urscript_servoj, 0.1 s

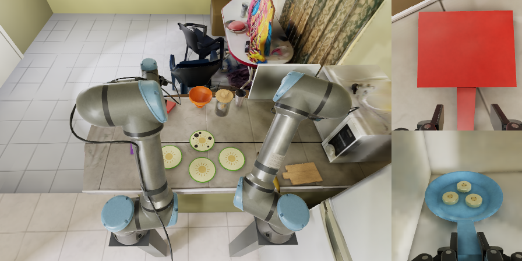R joints 63 -44 95 -178 -136 44, 638 -697 89, 4 -85 -53, -100 -4 -1, 25. L joints -83 -116 -101 -54 91 30, 610 250 61, 1 0 -100, -40 -92 0, 56. Camera -191 47 997, 57 -2 -82, -1 -100 1
servoj([1.0980, -0.7699, 1.6518, -3.1072, -2.3732, 0.7663]) # right
rq_move(182) # right
servoj([-1.4487, -2.0249, -1.7616, -0.9351, 1.5941, 0.5277]) # left
rq_move(93) # left

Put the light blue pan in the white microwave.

servoj([1.0976, -0.7671, 1.6546, -3.1135, -2.3724, 0.7651]) # right
rq_move(254) # right
rq_move(91) # left
